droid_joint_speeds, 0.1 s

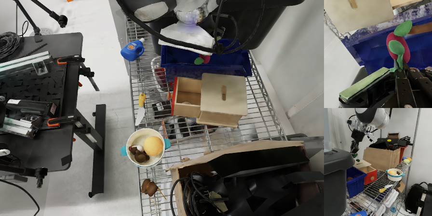R joints -22 46 28 -86 -11 149 -59, 802 37 227, 35 22 -91, -84 50 -21, 3. Camera 640 -427 713, 2 45 -89, 100 -7 -1

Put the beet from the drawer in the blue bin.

[-0.17, 0.31, 0.30, 0.20, -0.06, -0.02, -0.80, 1.00]
